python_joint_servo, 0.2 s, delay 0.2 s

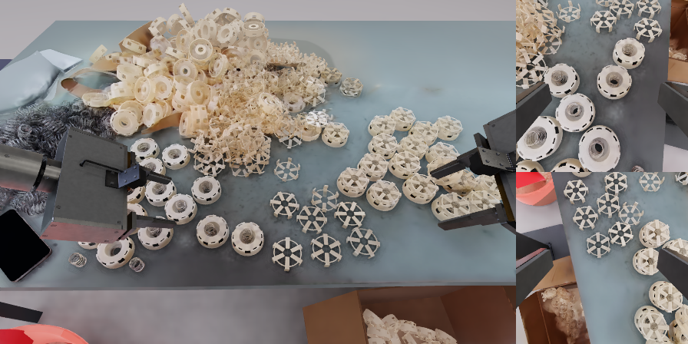R joints 154 -58 -124 -89 80 104 -31, 472 -227 199, 12 48 -87, 97 -24 0, 80. L joints -111 -83 111 -111 -48 94 37, 505 201 132, 18 -67 -72, -97 -25 -1, 80. Camera 279 49 533, 58 -1 -82, -1 -100 1
right.servo_j([2.695, -1.018, -2.158, -1.561, 1.398, 1.814, -0.537])
right.gripper.move(0.080)
left.servo_j([-1.931, -1.447, 1.931, -1.938, -0.829, 1.633, 0.644])
left.gripper.move(0.080)

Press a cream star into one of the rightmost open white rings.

right.servo_j([2.697, -1.058, -2.139, -1.533, 1.367, 1.858, -0.574])
left.servo_j([-1.939, -1.450, 1.924, -1.911, -0.861, 1.627, 0.673])
